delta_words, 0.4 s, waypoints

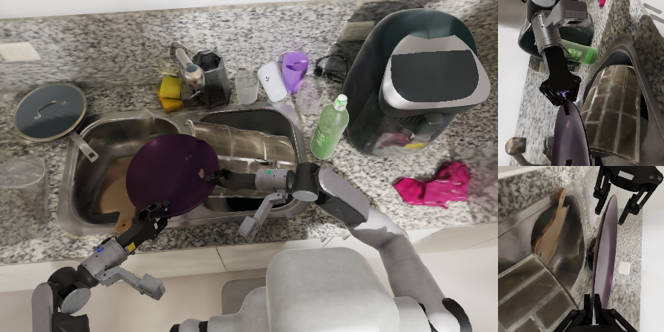R -103 763 331, -92 35 20, -34 -94 9, 3. L -205 758 245, 60 30 74, 1 92 -38, 30. Camera 1123, 0 90 44, 100 0 0

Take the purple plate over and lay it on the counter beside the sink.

R right 89 down 21 near 13 tipaway 1 ccw 1 tipleft 3 close 3 L left 38 down 13 away 5 tipnear 3 ccw 9 tipright 8 open 1
